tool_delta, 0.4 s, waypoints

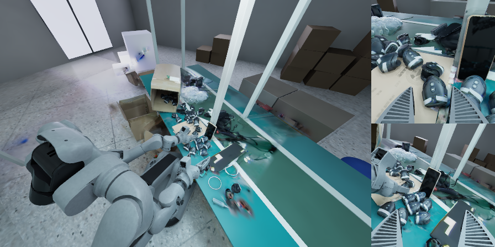R 89 685 361, 45 40 80, 89 -31 -35, 119. L 72 819 644, 55 54 64, 77 -2 -64, 72. Camera 871, 1 73 68, 100 -1 0

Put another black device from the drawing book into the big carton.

L495501522500501500502
